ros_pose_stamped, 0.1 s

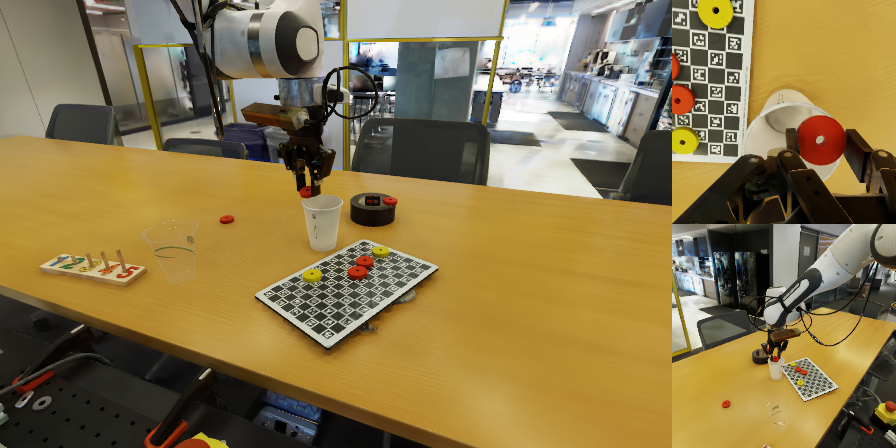R 612 -49 143, 1 -1 -100, 31 95 -1, 36. Camera -3 -370 399, 83 35 -44, 38 -92 -1
pose: {position: {x: 0.6116, y: -0.0488, z: 0.1432}, orientation: {x: 0.158, y: 0.987, z: -0.003, w: 0.004}}
gripper: {position: 0.0357}

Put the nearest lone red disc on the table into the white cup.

pose: {position: {x: 0.6262, y: -0.0630, z: 0.1420}, orientation: {x: 0.150, y: 0.989, z: 0.001, w: -0.004}}
gripper: {position: 0.0002}
